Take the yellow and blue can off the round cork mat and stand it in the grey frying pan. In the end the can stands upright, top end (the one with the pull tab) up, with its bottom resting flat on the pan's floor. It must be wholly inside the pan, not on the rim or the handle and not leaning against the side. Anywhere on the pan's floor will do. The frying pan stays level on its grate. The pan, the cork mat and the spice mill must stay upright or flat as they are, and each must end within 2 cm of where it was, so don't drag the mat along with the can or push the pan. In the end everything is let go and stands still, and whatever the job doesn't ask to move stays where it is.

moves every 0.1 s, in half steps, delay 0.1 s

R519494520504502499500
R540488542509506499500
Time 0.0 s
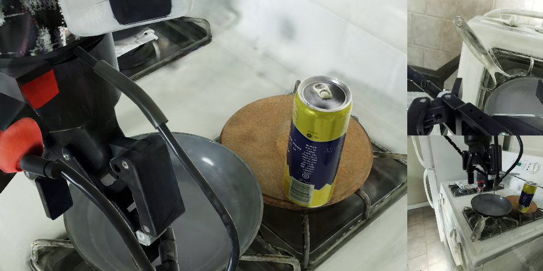C544 R484595316512598485422518560088e385519247

R558484562513508498500
R570482578517510499500
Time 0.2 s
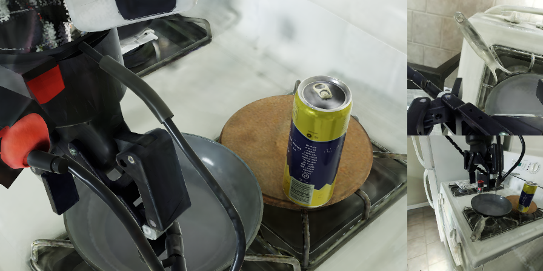C544 R486595318513598487423518561088e386519248

R576482586517512499500
R562486571515510500500
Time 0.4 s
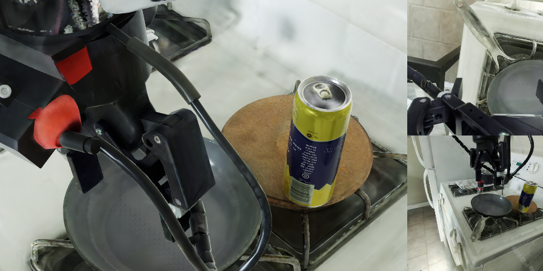C544 R490594322514599490424517563088e389519251

R562486571515512500500
R563486574517512499500
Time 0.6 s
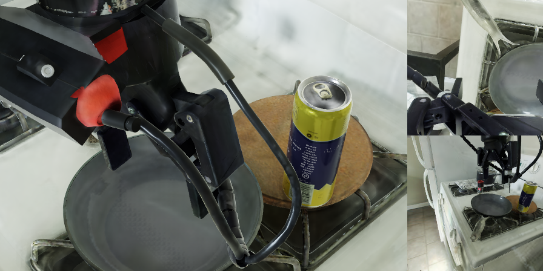C544 R495593327514599493426516565088e393519254

R569484580519512500500
R557486566515510500500
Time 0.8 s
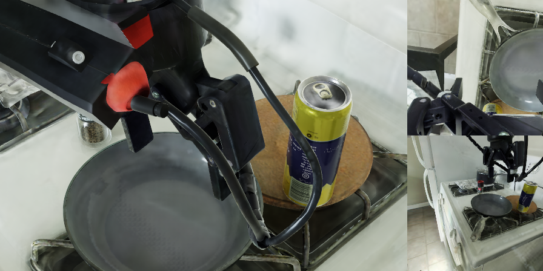C544 R499593332515599496427514567088e396519257

R560488569515510500500
R565490574517510499500
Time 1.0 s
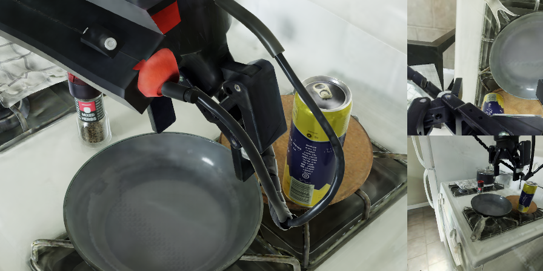C544 R503592336516599499429512569088e399519260

R571490583519512500500
R558492568515510498500
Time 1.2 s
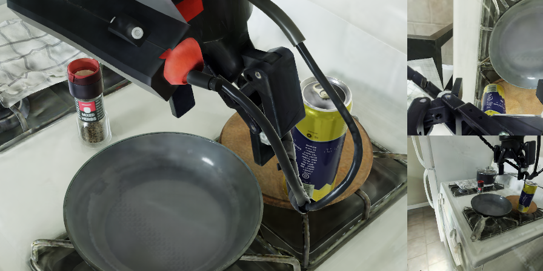C544 R507592340516599502430510571088e402520263

R562494569515510498500
R562494569515510498500
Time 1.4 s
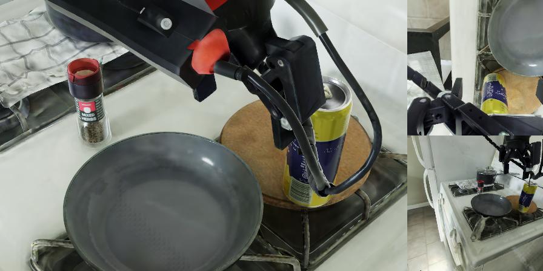C544 R511592345517598504431509572088e406521266

R560494569517510499500
R558494564515510500500
